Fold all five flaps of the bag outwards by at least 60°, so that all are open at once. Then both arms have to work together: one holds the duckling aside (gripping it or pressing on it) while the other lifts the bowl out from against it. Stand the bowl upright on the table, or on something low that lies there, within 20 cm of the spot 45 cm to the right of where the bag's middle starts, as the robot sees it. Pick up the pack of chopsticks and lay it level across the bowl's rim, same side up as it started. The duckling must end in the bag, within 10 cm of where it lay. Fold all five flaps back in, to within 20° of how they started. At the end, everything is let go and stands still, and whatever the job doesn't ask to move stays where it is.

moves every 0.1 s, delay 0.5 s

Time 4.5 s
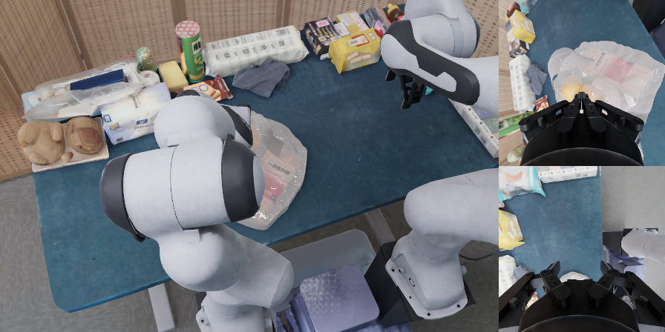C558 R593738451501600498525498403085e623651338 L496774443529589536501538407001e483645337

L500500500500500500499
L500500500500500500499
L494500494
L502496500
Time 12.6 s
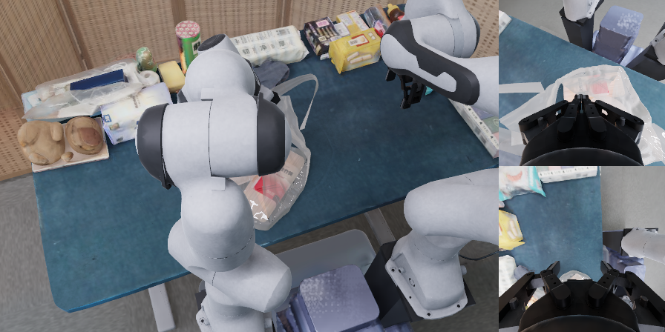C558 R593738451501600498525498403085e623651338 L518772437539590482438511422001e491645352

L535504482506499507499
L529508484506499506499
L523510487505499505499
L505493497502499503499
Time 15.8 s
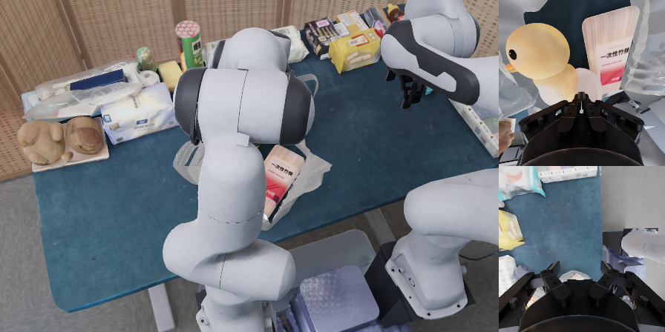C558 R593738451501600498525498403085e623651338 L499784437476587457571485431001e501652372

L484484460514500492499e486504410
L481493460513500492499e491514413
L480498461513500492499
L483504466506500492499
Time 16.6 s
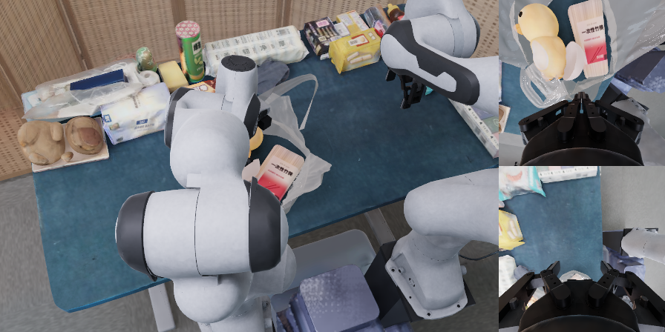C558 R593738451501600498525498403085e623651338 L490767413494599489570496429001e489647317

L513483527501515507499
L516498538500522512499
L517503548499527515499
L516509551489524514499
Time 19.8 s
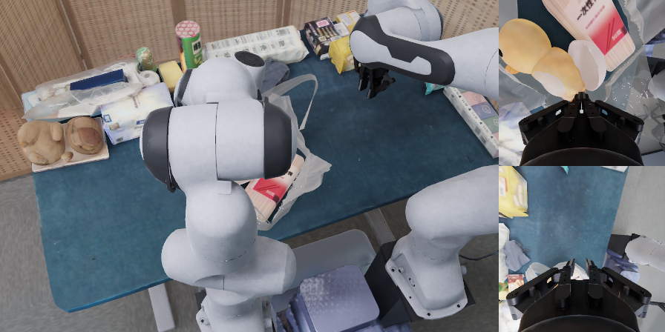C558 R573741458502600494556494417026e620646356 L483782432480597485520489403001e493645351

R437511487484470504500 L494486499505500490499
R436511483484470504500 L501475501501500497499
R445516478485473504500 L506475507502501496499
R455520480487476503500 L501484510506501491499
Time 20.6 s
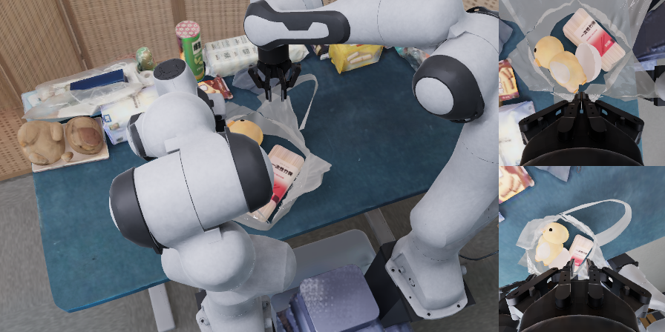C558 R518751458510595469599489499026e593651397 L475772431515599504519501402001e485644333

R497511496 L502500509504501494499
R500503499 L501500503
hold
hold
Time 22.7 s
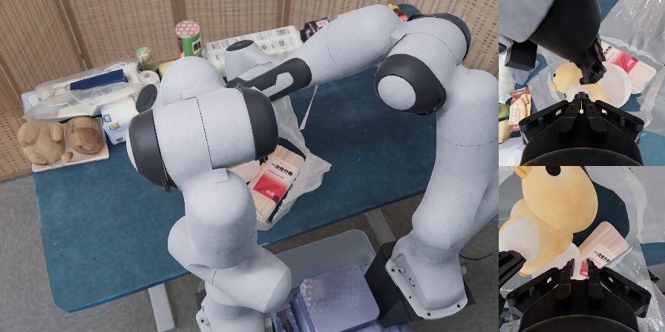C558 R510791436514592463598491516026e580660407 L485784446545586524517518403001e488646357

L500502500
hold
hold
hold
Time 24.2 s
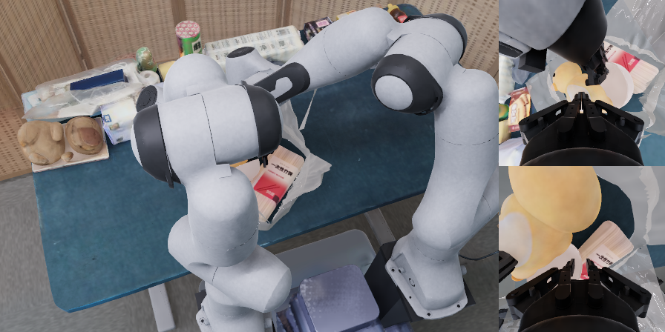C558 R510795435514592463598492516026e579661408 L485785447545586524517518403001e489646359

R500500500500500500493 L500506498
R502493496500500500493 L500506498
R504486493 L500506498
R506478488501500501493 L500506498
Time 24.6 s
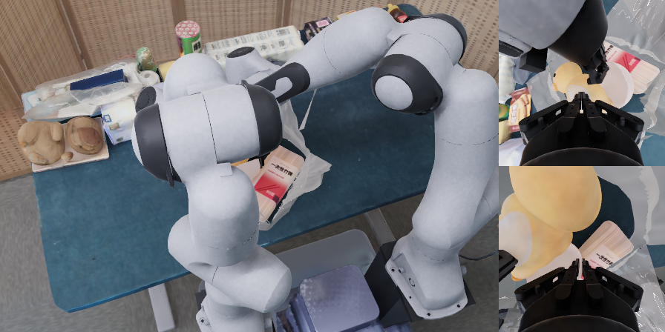C558 R510795435514592463598492516006e579661408 L485785447546585525517519403001e489646359

R507476488 L500506498
R509471487502499503493 L500506497
R512467486502497503493 L501506497
R513468492508491510493 L501506497
R511473502513486516493 L501506497
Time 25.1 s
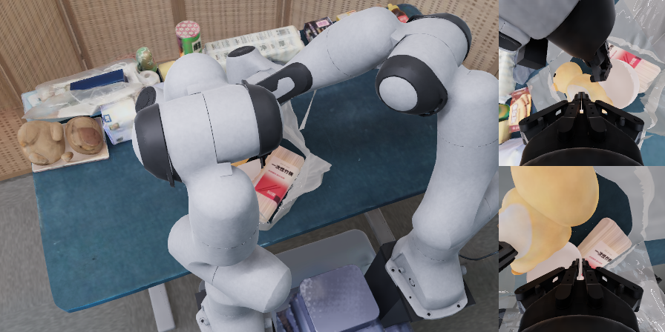C558 R511791433514592463598491516006e581659405 L485785447546585525518519403001e489646359

R511478510517484520493 L500506497
R511479512517483520493 L500506497
R508479517518483521493 L500506497
R509480519517483521493 L500506497
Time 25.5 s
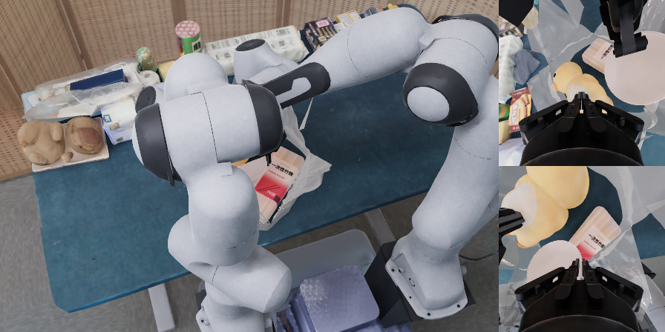C558 R515779428511594468598496521006e590651394 L485785447546585525518519403001e489646359

R509483522517482520493 L500506497
R507483523517482521493 L500506497
R506482523517483521493 L500506497
R506481524517482521493 L501506497
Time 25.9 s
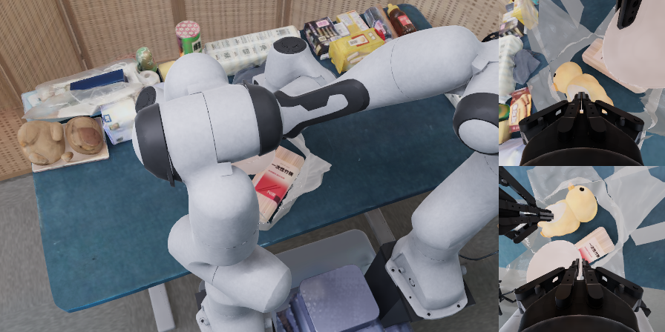C558 R518768433488599492588514545006e604645376 L485785447546585525518519403001e489646359

R505482521515484518493 L501506497
R505484518514486516493e520501514 L500506497
R503490512509491511493e513501510 L500506497
R501496505504496506493 L500506497
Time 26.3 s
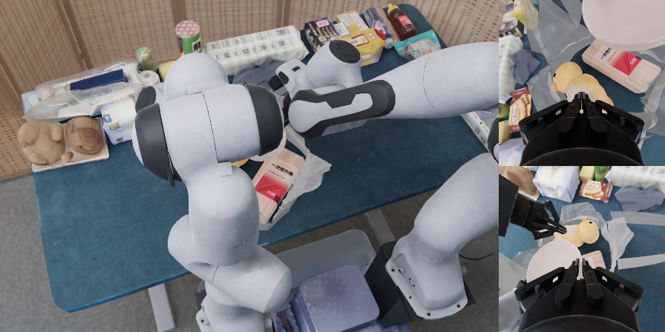C558 R521761442460591509568522570006e614644368 L485785447546585525518519403001e489646359

L500506497
R498500499 L500506497
L500506497
L500506497
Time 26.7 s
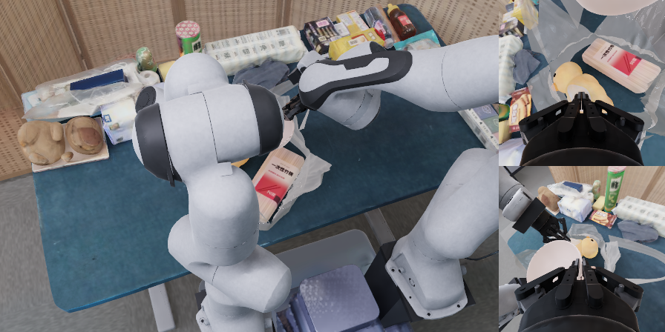C558 R523755449440579515549521585006e621644372 L485785447546585525518519403001e489646359

L500506497
L500506497
L500506497
L500506497
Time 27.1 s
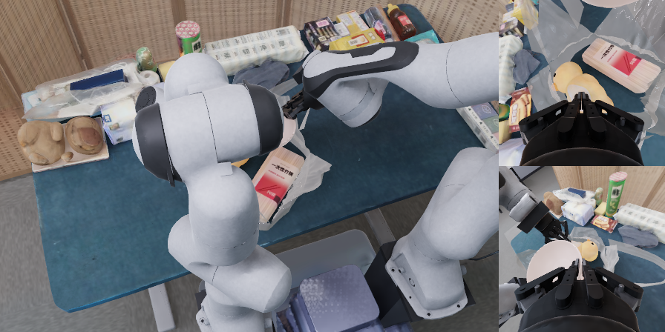C558 R523754450437577515546521586006e623644372 L485785447546585525518519403001e489646358

L500506497
L500506497
L501506497
R512498505501502500493 L501493497
R525496511501503500493 L500480497
R546492517501504500493 L504466495
R558490520500505500493 L505459495500498500499
R566491524500506500493 L507473492492488502499
R566494525500506500493 L508487492486479503499
R566498529499506498493 L512495491483475504499
R565501529498505497493 L515492490483472504499
R563506530498505496493 L515491487482471504499
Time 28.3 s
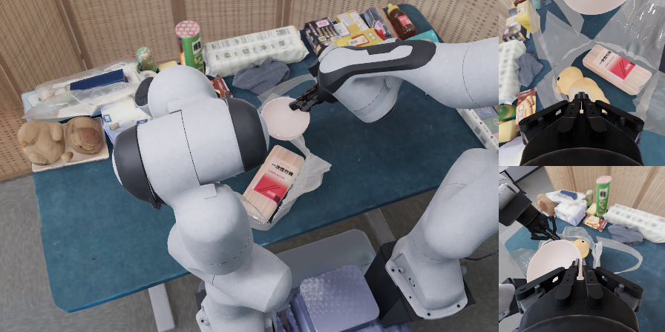C558 R536752456439576520552520583006e628645368 L487776446545586524518518403001e483645349

R561511532498505496493 L516492486481471504499
R549521529498504496493 L517494487481471505499
R539526527498503497493 L517494489482471505499
R529533525498503498493 L516496489482472504499
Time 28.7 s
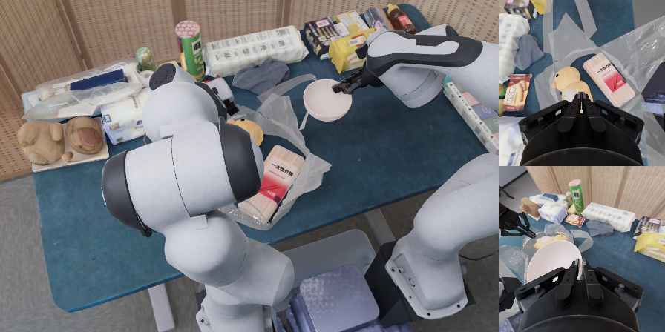C558 R564750469442577526560519578006e635647360 L491770443536591519547500412001e482645338

R526536526498503498493 L515497489482472503499
R524539526498503497493 L516500490483471503499
R523538526499503498493 L518502490484471503499
R518536520499502499493 L520505489484471502499
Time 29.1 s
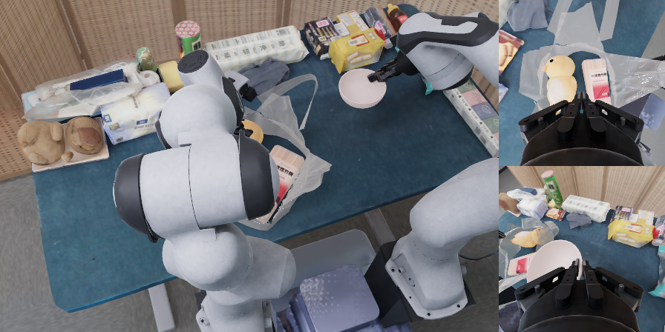C558 R588756482449581529567517572007e630646366 L499768437526596506580482442001e487644335

R513534515499501499493 L521507490484471501499
R506532508 L522510491485471500499
R502531504 L522512491485470500499
R501528501 L522513490485470501499
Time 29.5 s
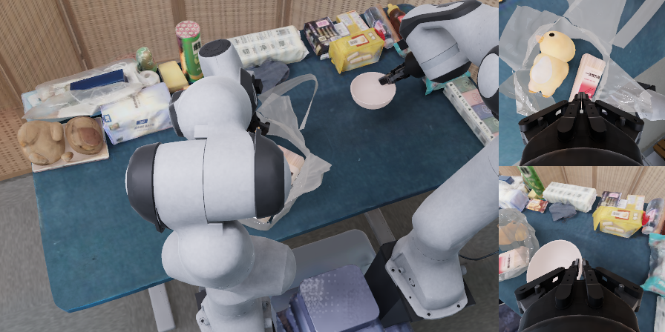C558 R599772492454584529572516568007e619645386 L506768432524597491596475488001e491644337

R500526501 L522512490485471501499
R499518501 L522513491486471500499
R499512500 L519514492486471500499
R500506501 L514519495490478501499
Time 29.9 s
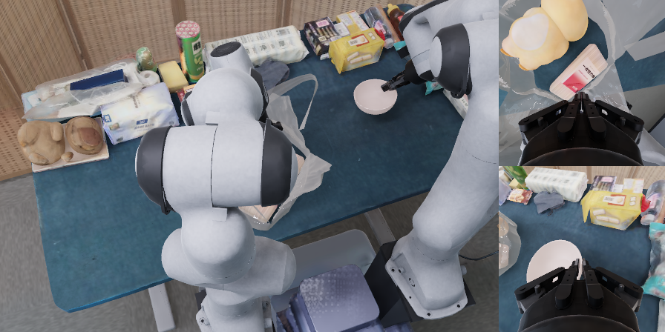C558 R604786497456585528573516566007e606650403 L516772427530593479591479537001e493644343

R501507501 L512522497494486501499
R500509500 L508530499497493500499
R499509500 L503535500
R499504500 L500529502
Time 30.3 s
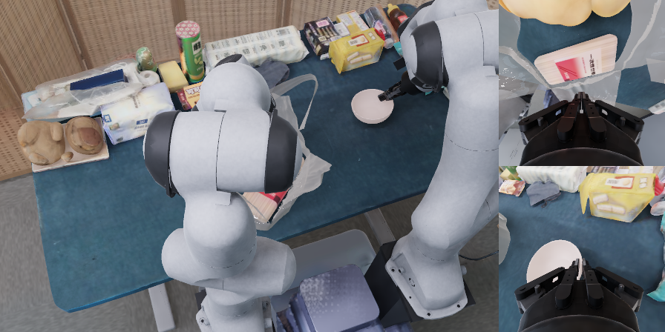C558 R604796497456585528573516566007e600655412 L525778422540588473565493576001e495644349

L501518503
L501508503
L500508503
L499509502
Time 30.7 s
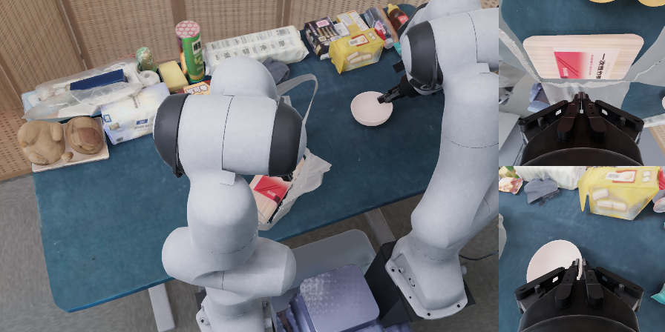C558 R604800498456585528573516566007e599657414 L529789420545585473550501586001e497646358

L500508503
L497506504
L495504505
L492502507
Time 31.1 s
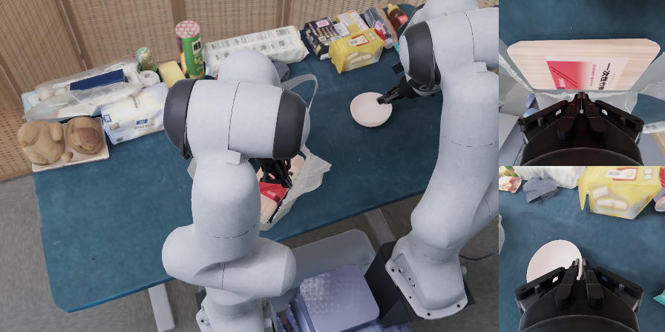C558 R604800498456585528573516566007e599658415 L529797420545585473550501586001e499648366

L490503508
L489503507
L490503506
L492491504
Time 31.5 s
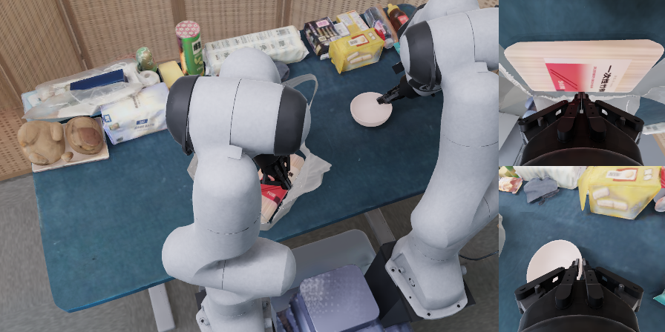C558 R604800498456585528573516566007e599658415 L529798420545585473550501586001e499649368

L493479503
L489469504502500504499
Re505499500 L484468504503500505499
Re505499500 L467478508506500511499
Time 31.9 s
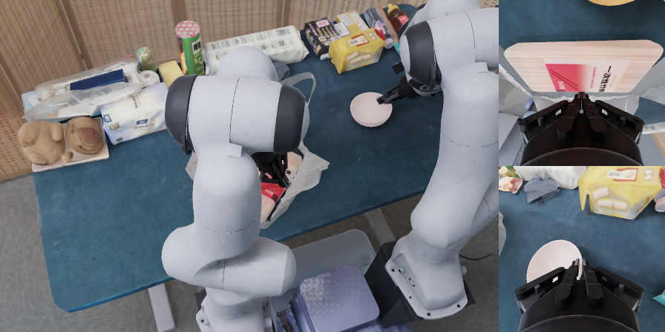C558 R604800498456585528573516567007e599658415 L528798422546585473550500587001e499649368

L453486512509500515499
L447490515510500518499
L449489514510500517499
L460491512508500514499
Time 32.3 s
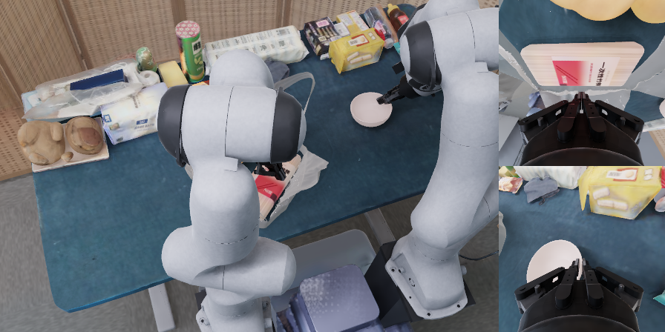C558 R604800498455585528573516567007e599658415 L524790424543587475550500586001e497647361

L470493508506500510499
L486497503502500505499
L495499501
hold
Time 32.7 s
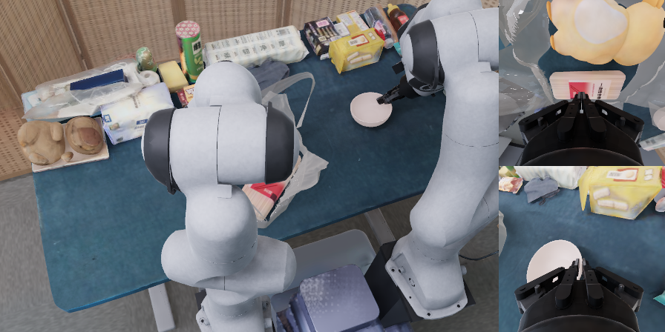C558 R604800497455585528573516567007e600657415 L506784429523596486551500586001e494645351

hold
L499499501
L499499501
L499499501
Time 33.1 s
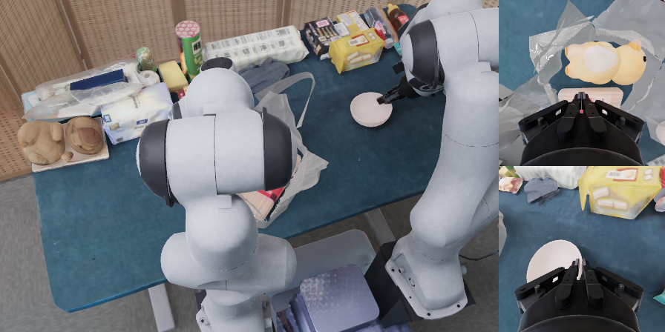C558 R604800497456585528573516566007e600657415 L496782432512599492551501586001e493644347

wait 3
R500500500500500500540
R500500500500500500540
R500500500500500500540
R500500500500500500531
R500500500500500500522
R500500500500500500513
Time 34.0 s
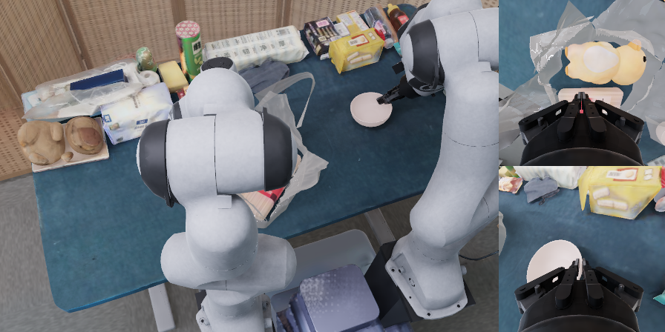C558 R604800498456585528573516566008e600657415 L496782432512599492551501586001e493644347

hold
hold
hold
hold
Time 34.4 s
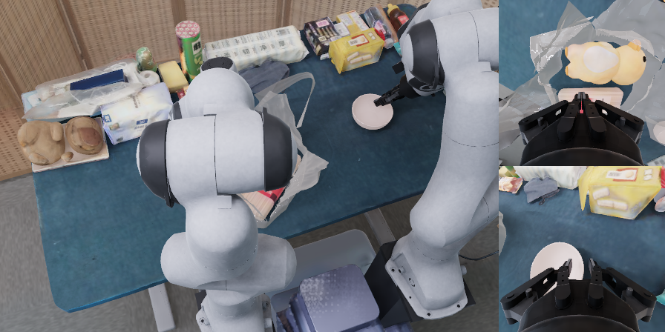C558 R604800498456585528573516566041e600657415 L496782432512599492551501586001e493644347

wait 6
R506489496
R511479492
R513466487 L493498511500499492499
R511464484 L485496521499499484499
R494466480497498496500 L477494532498500476499
R479468476495497492500 L477494536498500474499
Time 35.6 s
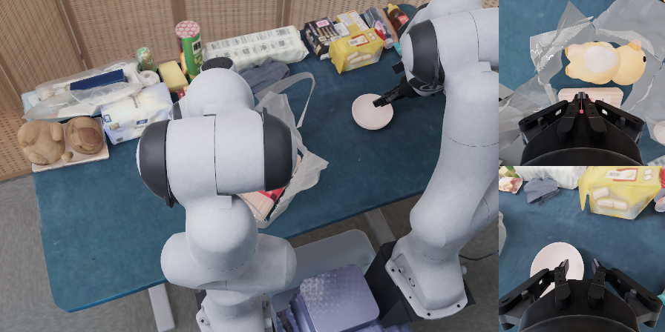C558 R605800498456585528573516567050e601656413 L496782432512599492551501586001e493644347

R460465471493496488500 L485499531499500479499
R454463467493495487500 L488506522499501486499
R450461464491494486500e522495444 L498512509499501494499
R445456462491494484500e512497445 L501514504
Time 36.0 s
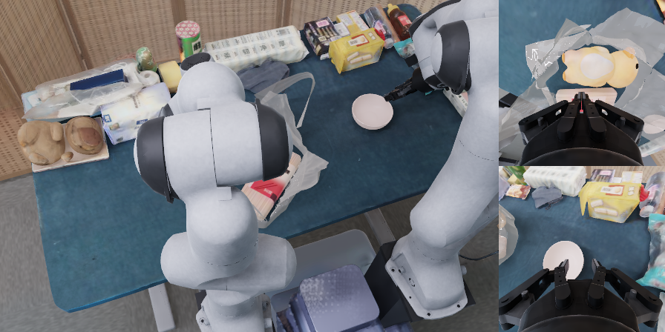C558 R609787493456585528573515567050e610650401 L491781437526596492549494587001e491645352

R441457459491494483500e503499453 L502512501
R442460459492494482500e498500464 L501511502
R444470463492495484500 L500507502
R448480469491495486500 L500505502
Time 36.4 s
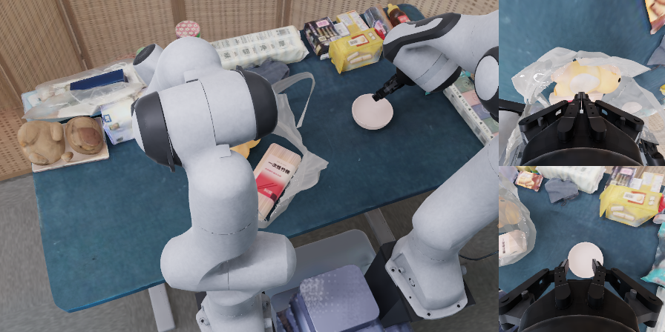C558 R595774483466592518570512571050e620645382 L484781447549586490546484587001e488649368

R446487466491495486500 L501504502
R443489463492495485500 L501504502
R449498456493495487500 L501504502
R455505452493495488500 L501503502
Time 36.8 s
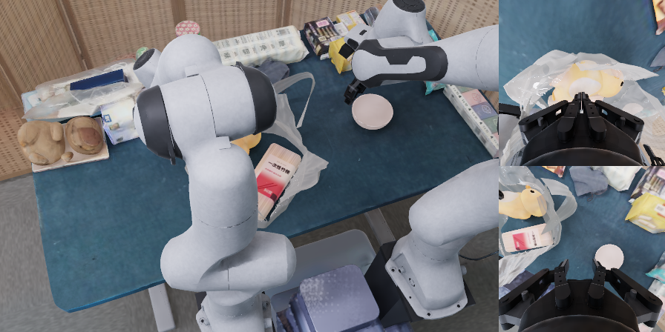C558 R571758466487599505564505577050e622644366 L484785447550586490546483587001e487651372

R463513447494496490500 L501503502
R464516444495497490500 L501503502
R469523450495497491500 L501503502
R473527457495497491500 L501503501
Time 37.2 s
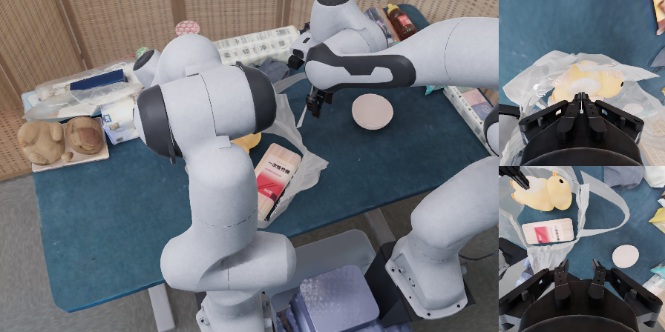C558 R548753450508599493558502582050e614644370 L484785447550586490546483587001e487651372

R482535474497499495500 L501503501
R487540484 L501503501
R494544493 L501503501
R496546495 L501503501
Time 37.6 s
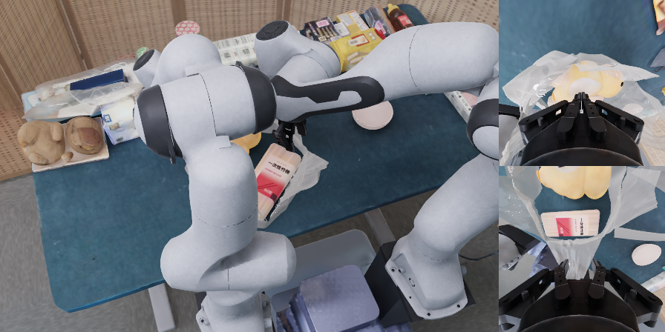C558 R532759427523596486552500585050e605644375 L484785447550586490546483587001e487651372

R495538498 L501503501
R496530498 L501503501
R498513499 L501503501
R500503500 L501503501
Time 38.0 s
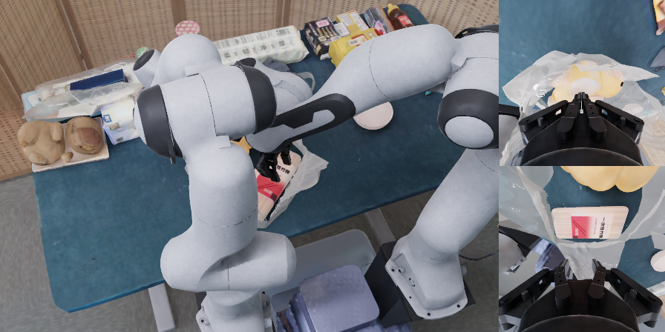C558 R525774416530594482550500586050e595647383 L484785447550586490546483587001e487651372

R501498501 L501503501
R501498501 L501503501
L501503501
L501503501
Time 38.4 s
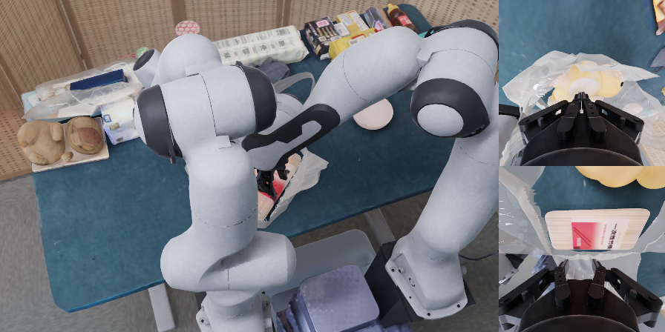C558 R523789415530594482550500586050e587651389 L484785447550586490546483587001e487651372

L501503501
L501503501
L501503501
L501503501
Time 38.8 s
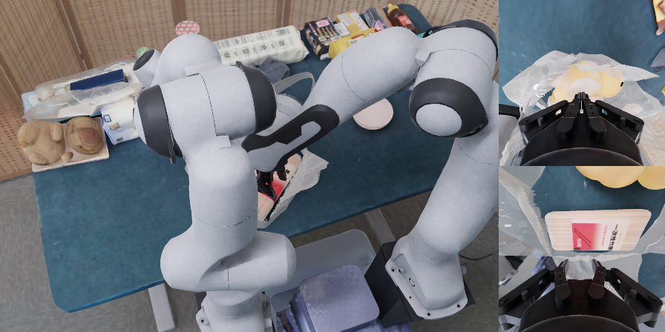C558 R523789415529594483551500586050e587651390 L484785447550586490546483587001e487651372

L501503501
L501503501
L501503501
R503511500497500496500 L501504501
R507521500495500491500 L501506501
R504524502495500492500 L501505501
R499517503497500495500 L501505501
R499508500 L501505501
R500509499 L501505501
R496508502501500502500 L501505501
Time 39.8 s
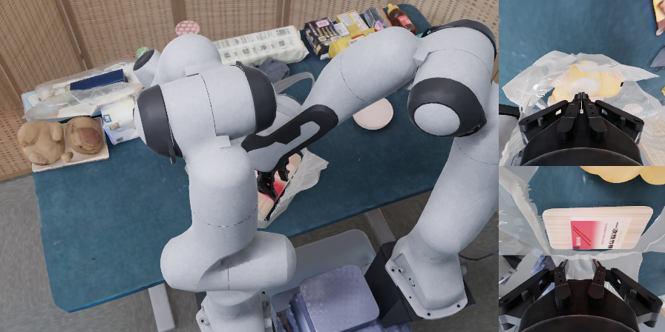C558 R525791414534592481550500586050e585652391 L484785447550586490546483587001e487651372

R493505505501500503500 L501505501
R491503506502500504500 L500505501
R491504505502500504500 L500505501
R494503503501500503500 L501505501
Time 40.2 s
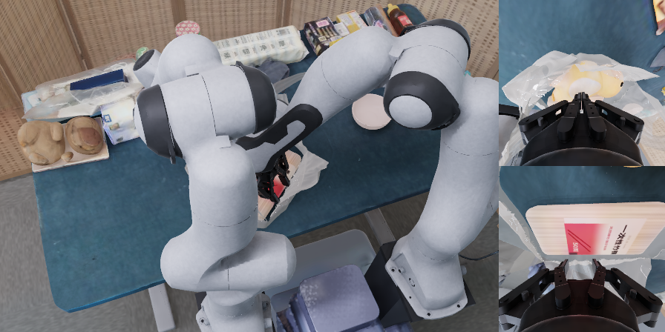C558 R525797415540589477550500586050e579656397 L484786448550586490546483587001e487651372

R497503501 L501505501
R499502501 L501505501
R499502501 L501505501
R499502501 L501505501
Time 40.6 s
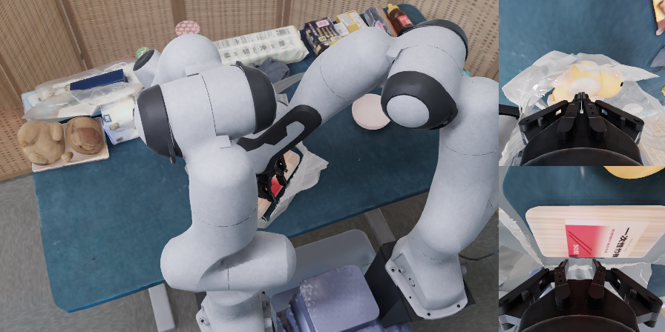C558 R523799416537590479551500586050e578657397 L484786448550586490546483587001e487651372

R499502501 L500505501
R499502500 L501505501
L501505501
L501505501
L501505501
L501505501
L501505501
L501505501
R500506500505500508500 L500505501
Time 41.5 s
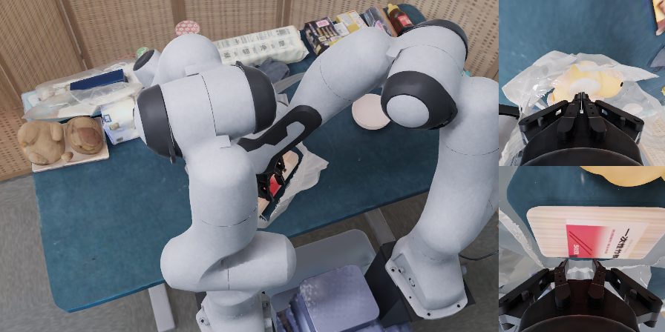C558 R522799417535591479551500586050e579656397 L484786448550586490546483587001e487651372

R500510500509500515500 L501505501
R502514498513499521500 L501495500
R504517497512500521500 L501484500
R502516496513502522500 L505483493500500505499
R501511496513504522500 L508487485501501511499
R501503496508503512500 L515502472501503520499
R502499498502501502500 L519509465501503526499
R498498503 L516517470501502521499
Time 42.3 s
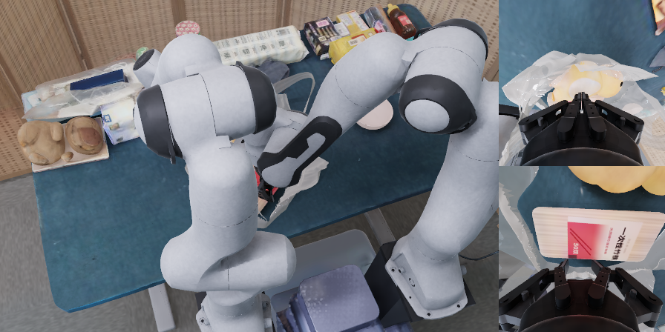C558 R522802417514599492550500587050e584653392 L485785448550586490546483587001e488650371

R498498501 L511522479501501513499
R503500498 L502530490500501506499
R502499499 L504532497
R500499499 L505527499
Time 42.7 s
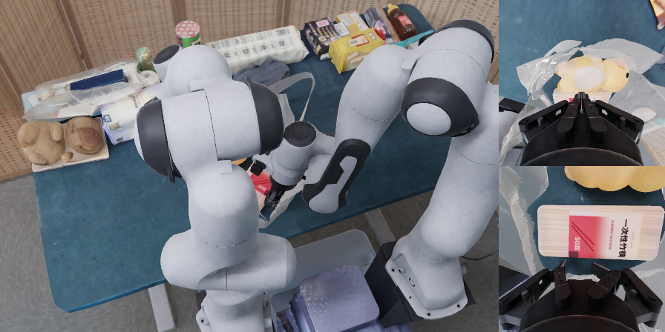C558 R523806416490599505553501585050e585652391 L489782440531594490551492586001e490647360

L503521500
L502515500
L502514500
L502515500
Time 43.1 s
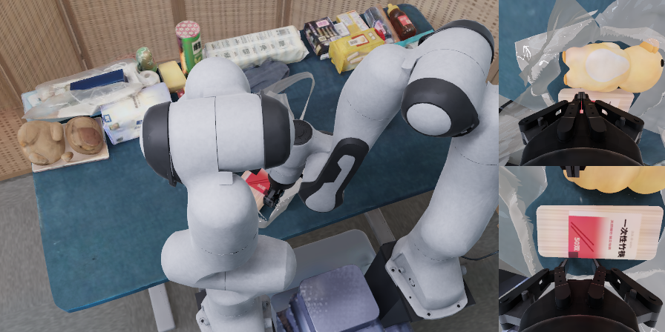C558 R522806416491599505553500585049e585652391 L493792432514599490554501584001e493646357

L502515501
R498500501 L504509500
R496500503 L506503498
R494500504 L507498497
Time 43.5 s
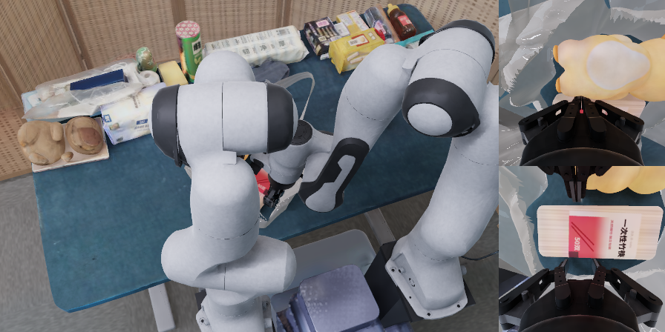C558 R522805416491599505553500585049e585652390 L494801432514599490554501584001e494648366

R495501503 L505499496
R497496504 L504495499
R498492505 L505491501
R500490509 L506489506
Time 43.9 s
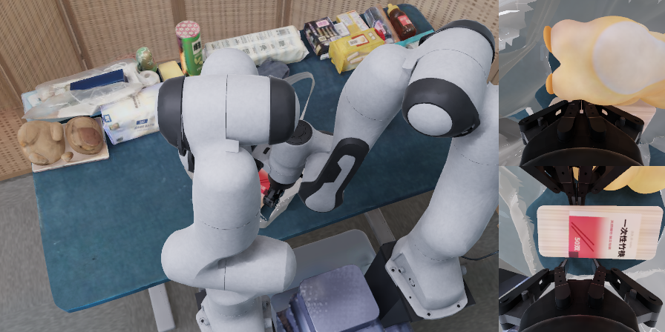C558 R522805416491599505553500585049e585652390 L495806431514599490554501584001e495650371

R502491511 L508491508
R502490510 L508490508
R501486508 L507487505
R498476504 L504477502
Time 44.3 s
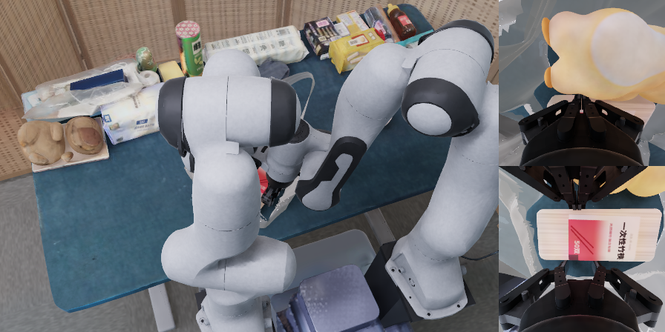C558 R521805417492600505553500584049e585652391 L497805431514599491554500584001e496650370

R498469503 L503469500
R498462502 L503462498
R498460501 L503461497
R498453501 L503454496
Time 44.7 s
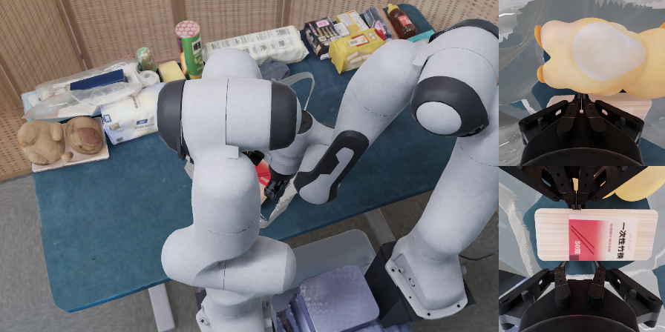C558 R523801421492600505554500584049e589650389 L499801434514599491554500584001e496649367

R497446500 L502447496
R497446500 L502446496
R497452500 L502452497
R498467501 L503467497
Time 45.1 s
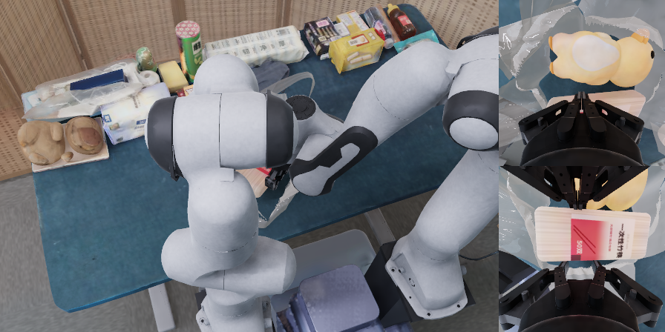C558 R523788421492600505554500584049e599646379 L499788435514599491554500584001e494646356

R498475502 L503475498
R497488501 L502488497
R497495502 L502496498
R497500502 L502500498
